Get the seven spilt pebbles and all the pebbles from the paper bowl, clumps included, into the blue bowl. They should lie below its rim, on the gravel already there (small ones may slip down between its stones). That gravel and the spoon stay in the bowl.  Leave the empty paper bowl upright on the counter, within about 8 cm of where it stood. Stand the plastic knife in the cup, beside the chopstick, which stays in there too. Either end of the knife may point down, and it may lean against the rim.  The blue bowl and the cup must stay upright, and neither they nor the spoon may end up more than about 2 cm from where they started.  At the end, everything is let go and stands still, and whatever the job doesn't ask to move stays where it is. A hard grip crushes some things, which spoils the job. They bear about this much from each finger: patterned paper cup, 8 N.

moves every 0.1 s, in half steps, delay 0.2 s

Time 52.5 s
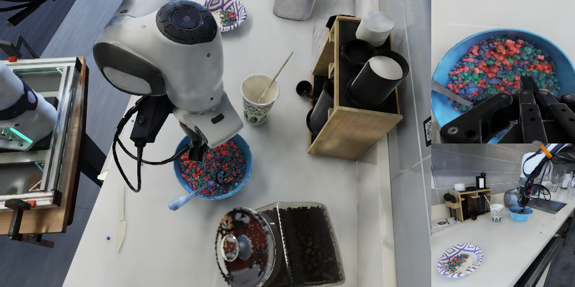C563 R489647322500600500515500599003e391520352

hold
R500498500500500500528
R500498500500500500528
R500498500500500500525
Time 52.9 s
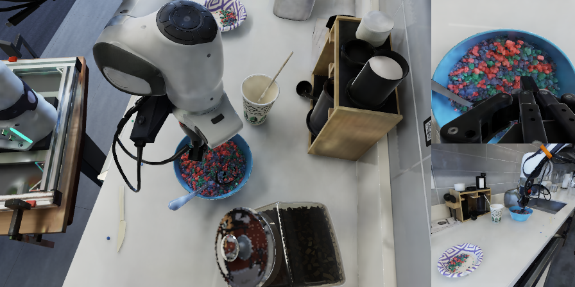C563 R489647322500600500516500599005e391520352

R499500502500500500516
R499500502500500500506
hold
hold
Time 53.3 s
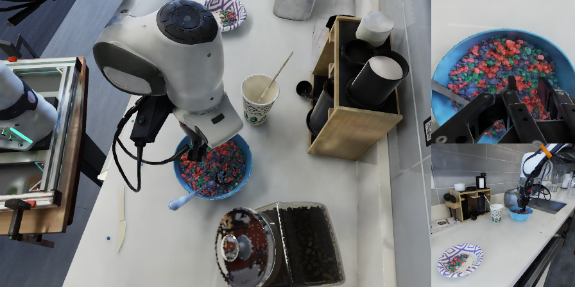C563 R489646322500600500515500599031e391520352

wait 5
R475468513
R452436527
R430434541500502500500
R409442551
R396460557
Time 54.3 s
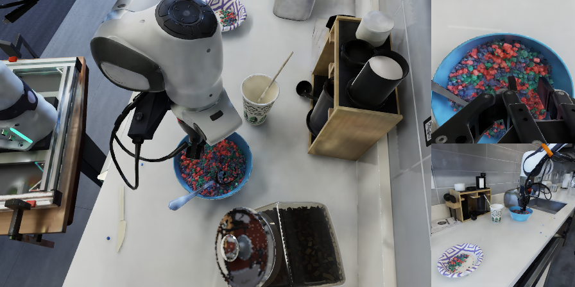C563 R485641324499600501515499599030e385519354

R390478559498506496500
R390490559497506498500
R393494558497506498500
R396496557496504495500
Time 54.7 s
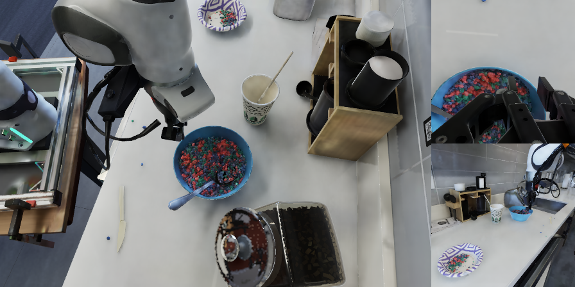C563 R473638331498600502516499599030e373516357

R398494557496504495500
R398494557494504494500
R401502556495504492500
R402512554495504492500
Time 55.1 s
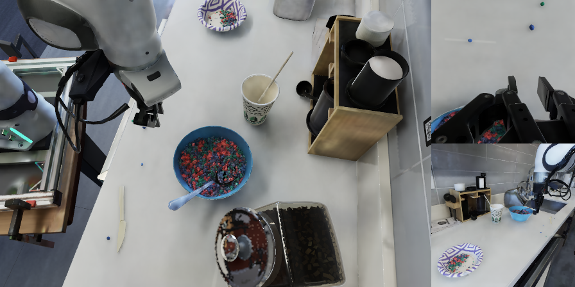C563 R458638340497600502517499599030e358515361

R406522552497506493500
R423544544495506492500
R441562538496506491500
R457572532497506489500
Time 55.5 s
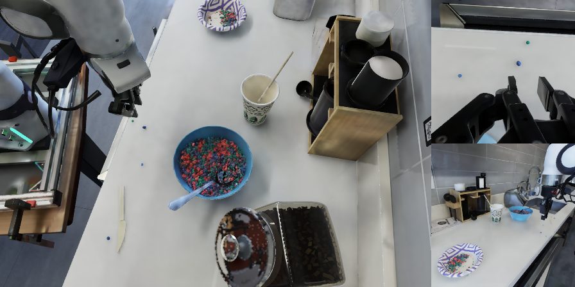C563 R446641346496600501518500598030e349516363

R473558524499504490500
R489554517498504492500
R501548513500504493500
R508548510500504493500
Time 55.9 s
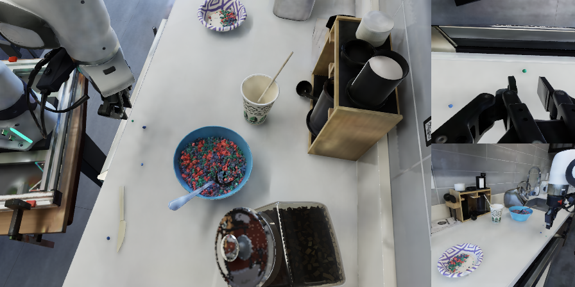C563 R440650348497600500518500598030e347516364

R510546511500504493500
R511540509499504494500
R508534510499502494500
R509528508499502494500
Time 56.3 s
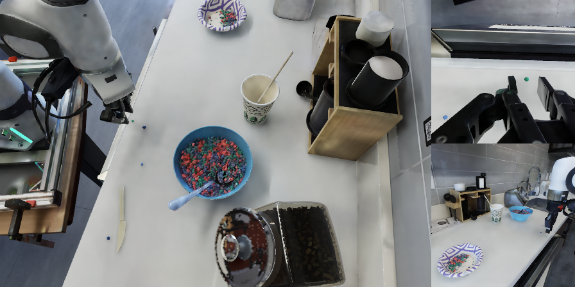C563 R440656349497600500519500598030e352515363

R509526508500502493500
R509524508500502493500
R506524509500502493500
R506518509499502494500
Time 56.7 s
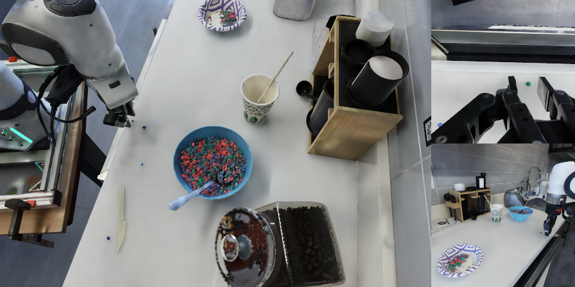C563 R440660349497600500519500598030e357515362

R506512509499502494500
R509506508499502494500
R509502508498502492500
R510500506498502492500
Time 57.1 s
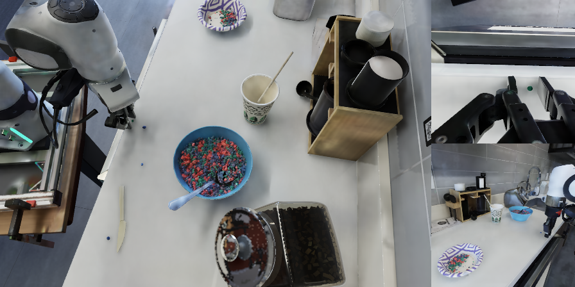C563 R440662349497600501519500598030e359515362

R507502507499502494500
R501502506
hold
hold
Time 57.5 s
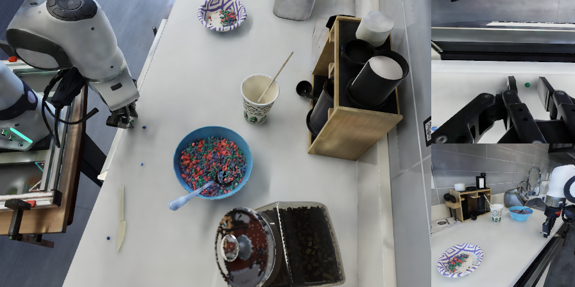C563 R441662350500600500520500598030e359515362

hold
hold
hold
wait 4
R498500499500500500470
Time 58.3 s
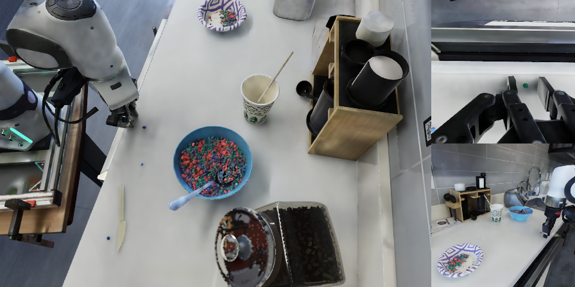C563 R441662350500600500520500598030e359515362

R500500500500500500470
R499502502500500500474
R499502502500500500484
R499502502500500500493
